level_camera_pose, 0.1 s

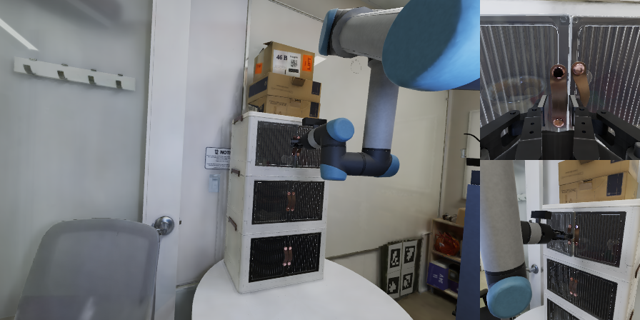R 253 -56 872, -19 14 97, 98 0 19, 27. Camera 628, 0 3 100, 100 -6 0
R563486468481514597598500519027

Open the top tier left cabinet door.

R563486468481514597598500519000
